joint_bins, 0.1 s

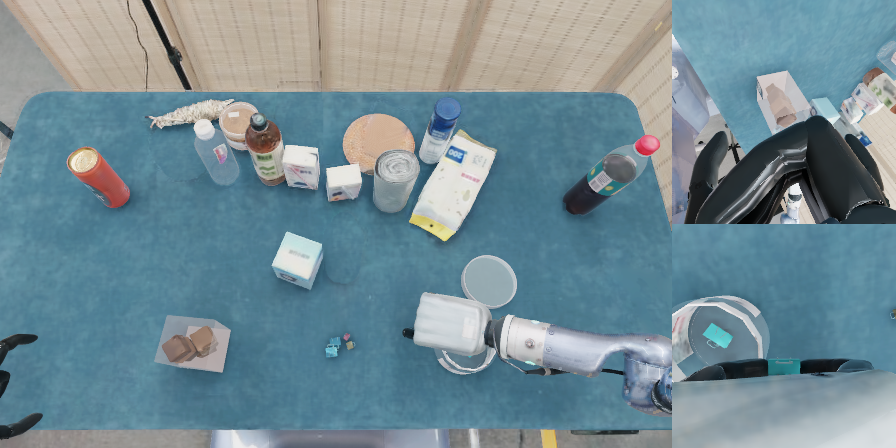R joints 58 -72 -16 -71 -121 63 4, 346 -166 79, -9 0 -100, 11 99 -1, 22, tips -10 99 109, -24 120 137, -27 79 86, -39 82 70, -56 79 65. L joints 51 -110 -97 -101 37 -45 85, 243 406 205, 37 -54 -76, 91 5 41, 97, tips 14 75 134, 26 159 137, 30 80 88, 41 83 68, 58 79 64. Camera 235 -11 846, 36 2 -93, 4 -100 0

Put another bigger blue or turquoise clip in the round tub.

125 130 128 128 128 129 128 0 128 128 128 128 128 128 128 128 128 128 128 128 128 128 128 128 128 128 128 128 128 128 254 128 128 128 128 128 128 128 128 128 128 128 128 128 128 128
